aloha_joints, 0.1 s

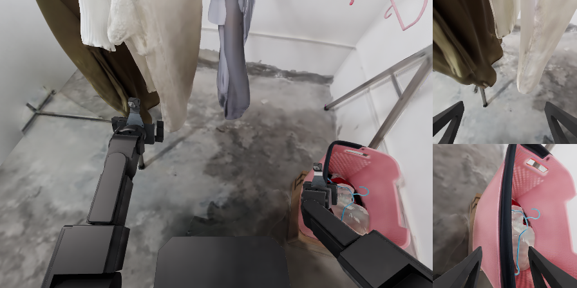R joints -2 19 32 -58 -15 -47 29, 440 -378 593, 44 -58 -68, -27 -81 52, 55. L joints 5 -8 -1 86 -1 -1 -33, 604 264 790, 84 7 -53, -1 -99 -16, 99. Torso joints 60. Base. Camera 220 24 1306, 50 0 -86, 0 -100 0
[0.087, -0.145, -0.012, 1.502, -0.011, -0.012, -0.582, 0.99, -0.042, 0.333, 0.566, -1.011, -0.260, -0.814, 0.498, 0.55, 0.060, 0.000, 0.000, 0.000]

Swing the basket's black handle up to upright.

[0.087, -0.145, -0.012, 1.502, -0.011, -0.012, -0.582, 0.99, -0.064, 0.311, 0.529, -0.887, -0.311, -0.759, 0.388, 0.56, 0.060, 0.000, 0.000, 0.000]
